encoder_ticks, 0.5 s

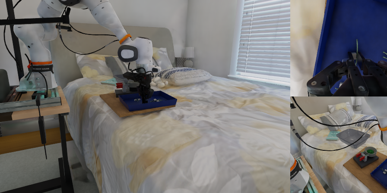R joints -39 45 4 -103 -3 149 -48, 530 -363 44, 2 2 -100, -25 97 2, 16. Camera 164 -1309 344, 35 90 -25, 93 -36 0
1601,2559,2098,873,2012,3742,1498,16

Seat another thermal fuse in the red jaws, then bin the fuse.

1620,2440,2084,779,2040,3717,1608,0
